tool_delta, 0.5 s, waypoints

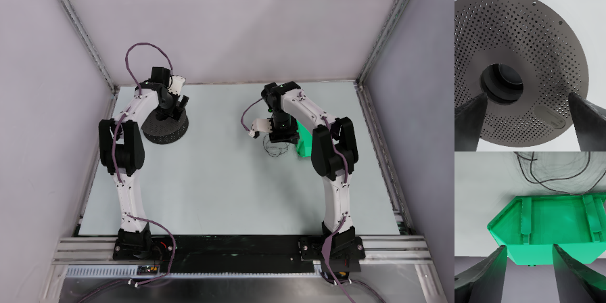R 207 859 564, 16 99 0, -6 0 100, 49. L -270 868 694, 3 87 50, 91 18 -37, 87. Camera 965, -3 86 51, 100 4 0

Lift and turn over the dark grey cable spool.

R500500500500500500501 L499530486500504501501
